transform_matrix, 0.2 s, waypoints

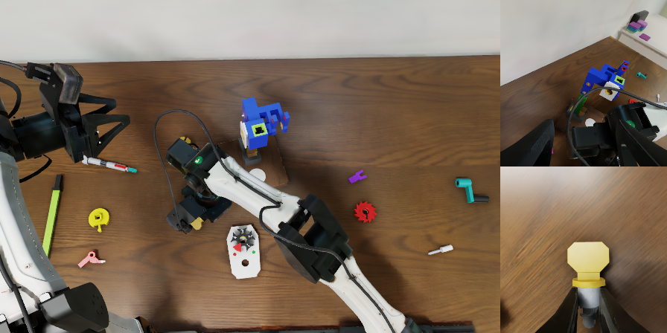R 298 145 24, -16 17 -97, 71 71 1, 16. L 368 248 391, 51 -79 -35, -76 -60 25, 46. Camera 50 42 932, 38 -1 -93, -3 -100 0
right matrix: -0.689 0.707 -0.160 0.298 0.686 0.707 0.172 0.145 0.235 0.009 -0.972 0.024; gripper: 0.016
left matrix: 0.410 -0.758 0.508 0.368 -0.142 -0.603 -0.785 0.248 0.901 0.250 -0.354 0.391; gripper: 0.046

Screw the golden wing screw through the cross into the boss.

right matrix: -0.689 0.707 -0.159 0.299 0.686 0.707 0.173 0.145 0.235 0.010 -0.972 0.038; gripper: 0.000
left matrix: 0.397 -0.763 0.510 0.368 -0.150 -0.603 -0.784 0.246 0.906 0.234 -0.354 0.393
